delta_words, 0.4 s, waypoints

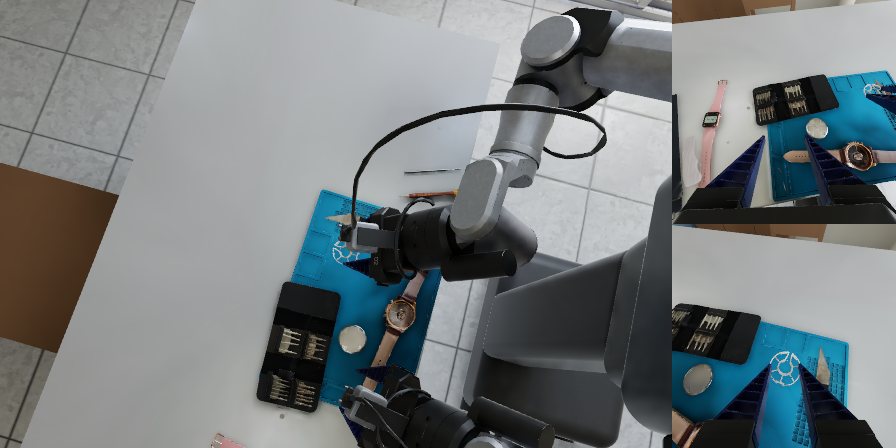R 21 930 164, -71 70 1, 2 0 100, 41. L 26 887 -62, -64 71 29, 41 0 91, 60. Camera 972, 0 98 22, 100 0 0

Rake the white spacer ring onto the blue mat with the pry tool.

R right 11 down 28 near 16 ccw 1 tipright 1 close 3 L right 0 tipaway 0 open 1
